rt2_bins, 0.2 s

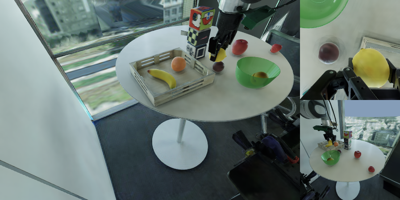R 525 73 124, 1 2 -100, -22 98 1, 52. Camera 162 535 449, 63 -26 -73, -45 -89 -7

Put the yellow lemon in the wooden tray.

0 134 146 120 128 128 128 221
